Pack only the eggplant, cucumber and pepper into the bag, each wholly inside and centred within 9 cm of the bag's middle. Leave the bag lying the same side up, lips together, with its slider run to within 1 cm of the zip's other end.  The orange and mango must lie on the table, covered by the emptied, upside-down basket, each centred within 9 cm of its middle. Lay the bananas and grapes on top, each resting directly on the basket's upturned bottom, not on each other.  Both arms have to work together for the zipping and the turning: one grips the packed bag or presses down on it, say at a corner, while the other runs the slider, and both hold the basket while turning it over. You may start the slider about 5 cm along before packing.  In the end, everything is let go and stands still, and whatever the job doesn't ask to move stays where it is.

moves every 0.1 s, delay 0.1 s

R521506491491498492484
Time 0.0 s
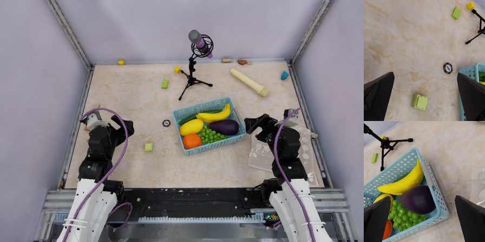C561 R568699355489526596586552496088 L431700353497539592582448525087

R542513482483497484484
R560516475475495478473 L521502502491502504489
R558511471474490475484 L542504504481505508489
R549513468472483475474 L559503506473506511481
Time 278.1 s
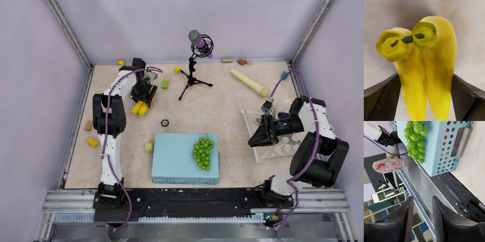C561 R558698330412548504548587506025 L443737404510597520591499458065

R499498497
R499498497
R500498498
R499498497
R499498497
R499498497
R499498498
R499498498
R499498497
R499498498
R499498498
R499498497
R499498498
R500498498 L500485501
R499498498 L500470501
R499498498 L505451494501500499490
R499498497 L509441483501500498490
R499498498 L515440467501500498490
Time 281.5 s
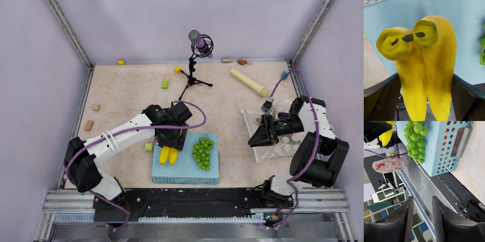C561 R558698330412548504548587506025 L482709331508597521597497475065

R499498497 L499524505501493504490
R499498497 L498520504500495504490
R499498497 L498516503500496504490
R499498497 L497514503499496504490
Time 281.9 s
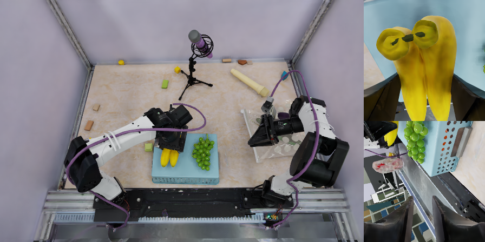C561 R558698330412548504548587506025 L482712332508597523598497478065

R499498497 L496514501499497505490
R499498497 L495514501499497505490
R499498497 L495514500499497505490
R499498497 L495512501499497505490
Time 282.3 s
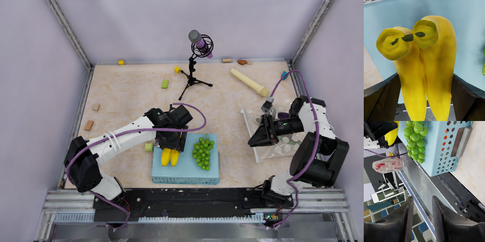C561 R558698330412548504548587506025 L482713332507597524598498480065

R499498498 L497509501499498504520
R499498498 L499507501499499503520
R499498498 L500504500499500501519
R499498497
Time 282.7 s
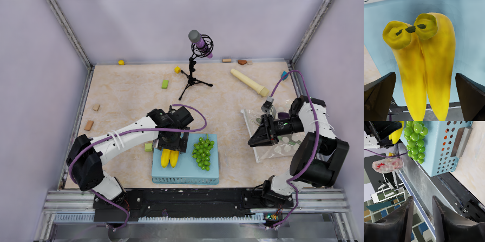C561 R558698330412548504548587506025 L481715332504597523598501482084

R499498498
R499498498
R499498497
R499498498
R499498498
R499498497
R499498498
R499498498
R499498498
R499498498
R500498498
R499498498
R499498498
R499498497
R499498498
R499498498
R499498498
R500498498
R500498498
R499498498
R499498497
R499498497
R499498498
R499498497
R499498497
R499498498
R499498497
R499498497
R499498498
R499498498
R499498497 L499483499
R499498498 L499466498
R499498498 L499450497
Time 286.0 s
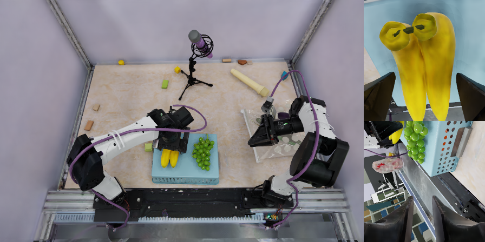C561 R558698330412548504548587506025 L481713332504597522598501481084

R499498498 L500441497
R499498498 L489446495500499501500
R500498498 L479454494500498503500
R499498498 L465463497501497504500
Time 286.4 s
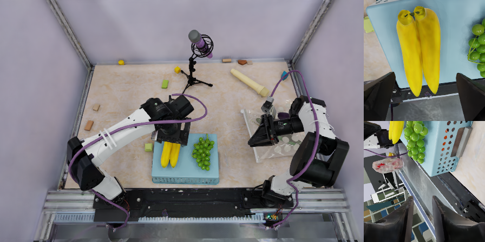C561 R558698330412548504548587506025 L482697333507597525598497481084

R499498498 L455466501504496503500
R499498497 L456469505506496502500
R500498498 L464473505507498501500
R500498498 L475480503506499501500
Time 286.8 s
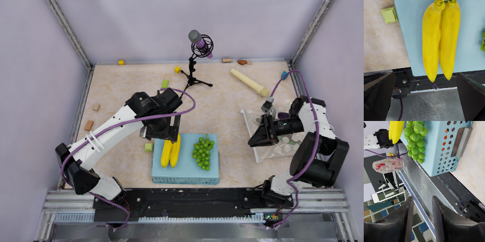C561 R558698330412548504548587506025 L472689333506596527599499485084

R499498497 L482486504504500501500
R499498497 L484488505504499501500
R499498497 L485487505504499501500
R499498497 L486486504504499501500
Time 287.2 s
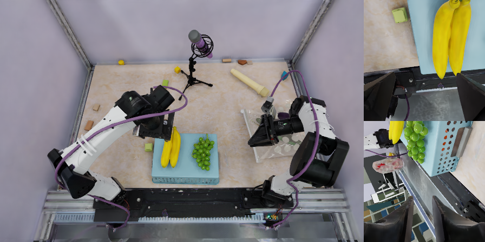C561 R558698330412548504548587506025 L468687334505596528599499485084

R499498497 L487486504505499500500
R499498497 L488486505505499500500
R499498497 L490487504505499500500
R499498497 L492489504504499500500
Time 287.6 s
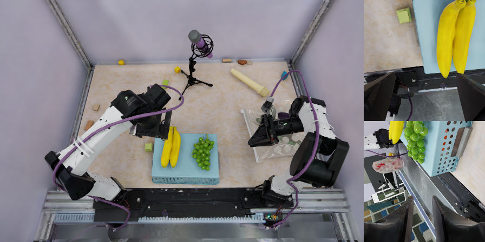C561 R558698330412548504548587506025 L466686334505595529599500485084

R499498497 L494490503504499500500
R499498498 L495491503504498500500
R499498497 L495491503504498500500
R499498497 L495491503504498500500
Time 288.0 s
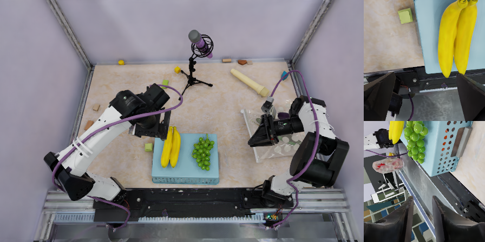C561 R558698330412548504548587506025 L465686335505595530599500485084

R499498498 L496491503503498500500
R499498498 L497493502
R499498497 L498497501
R499498498
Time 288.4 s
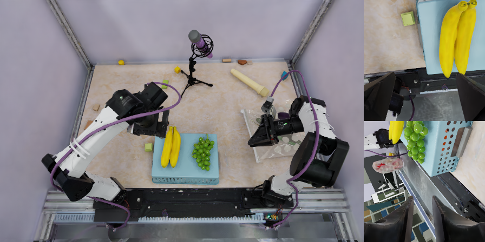C561 R558698330412548504548587506025 L464683335505594533599500485084

R499498498
R499498498
R499498498
R500498498
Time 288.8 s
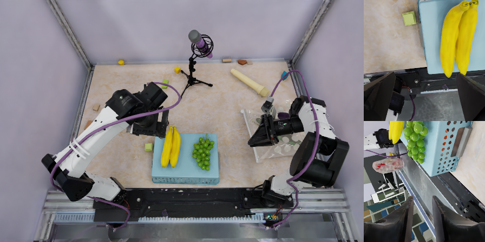C561 R558698330412548504548587506025 L464683335504594533599501486084

R499498498
R499498498
R499498497
R500498498
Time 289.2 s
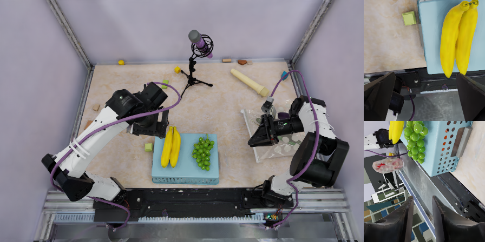C561 R558698330412548504548587506025 L464683335504594533599501486084

R500498498
R499498498
R499498497
R499498497
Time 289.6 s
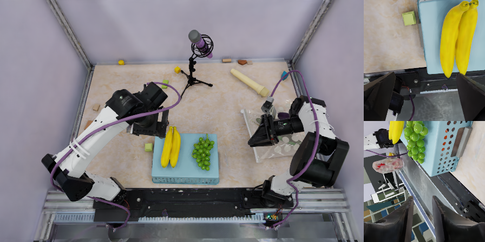C561 R558698330412548504548587506025 L464683335504594533599501486084

R499498498
R499498497
R499498498
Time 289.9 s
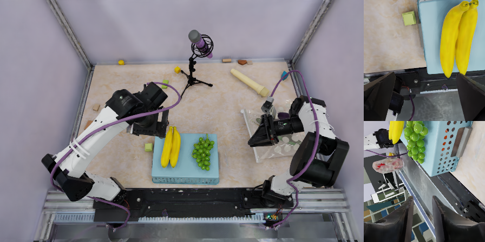C561 R558698330412548504548587506025 L464683335504594533599501486084

R499498498
R499498497
R499498498
R499498498
R499498497
R500498498
R500498498
R499498498
R499498497
R499498497
done
